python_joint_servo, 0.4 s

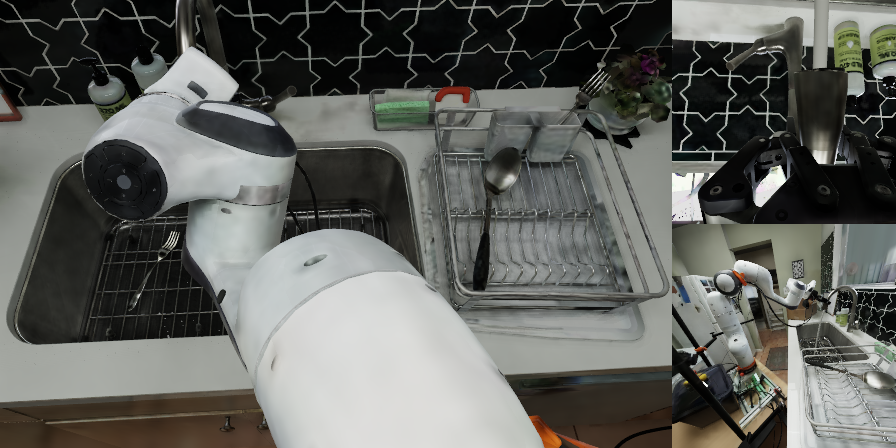R joints -15 -3 -9 -117 -65 162 74, 650 -288 528, 62 -58 -53, 68 73 -1, 40. Camera 164 -28 1009, 34 -40 -85, -76 -66 0
arm.servo_j([-0.266, -0.047, -0.152, -2.041, -1.140, 2.823, 1.284])
arm.gripper.move(0.040)

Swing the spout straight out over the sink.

arm.servo_j([-0.271, -0.046, -0.141, -2.040, -1.122, 2.819, 1.276])
